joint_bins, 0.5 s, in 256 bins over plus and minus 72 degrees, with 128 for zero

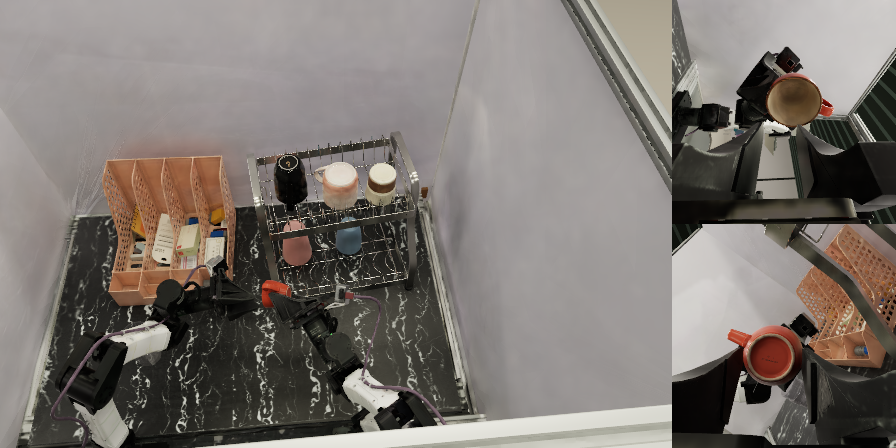R joints 32 60 15 63 3 62, 278 -104 289, 83 45 33, 47 -26 -84, 60. L joints -28 101 49 61 54 -110, 283 -31 262, 12 -99 9, 21 11 97, 33. Camera -320 -183 1419, 57 -5 -82, -8 -100 0

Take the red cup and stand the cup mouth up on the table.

135 124 128 126 137 130 57 126 128 129 127 127 129 97
